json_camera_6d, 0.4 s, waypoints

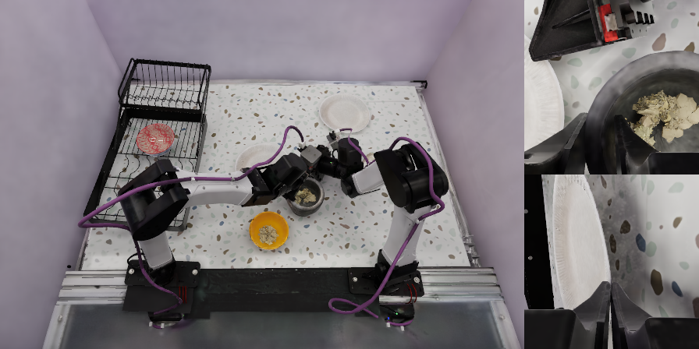R 100 -26 1050, -76 -28 59, 43 45 78, 3. L 97 27 970, 50 -19 85, 75 58 -31, 19. Camera 942, 1 -49 -87
{"right": {"position": [0.100, -0.026, 1.050], "rotation": [0.482, -0.847, 0.224, 0.435, 0.453, 0.778], "gripper": 0.003}, "left": {"position": [0.097, 0.027, 0.970], "rotation": [0.437, -0.790, -0.430, 0.749, 0.584, -0.312], "gripper": 0.019}}

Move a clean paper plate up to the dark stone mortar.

{"right": {"position": [0.101, -0.017, 1.054], "rotation": [0.474, -0.856, 0.205, 0.436, 0.430, 0.791], "gripper": 0.000}, "left": {"position": [0.100, 0.027, 0.970], "rotation": [0.428, -0.792, -0.436, 0.747, 0.581, -0.323], "gripper": 0.000}}
